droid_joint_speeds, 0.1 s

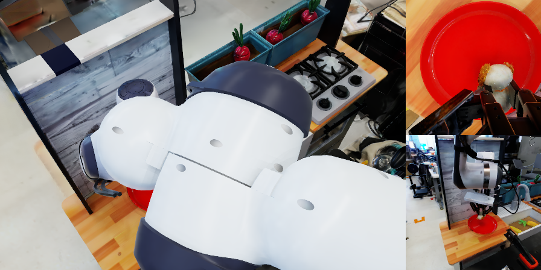R joints 39 63 -29 -99 53 150 21, 612 98 173, 5 -1 -100, 69 72 3, 25. Camera 154 282 1038, 45 -34 -83, -61 -80 0

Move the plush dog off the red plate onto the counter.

[-0.02, -0.01, 0.02, -0.01, -0.03, 0.03, 0.03, 1.00]
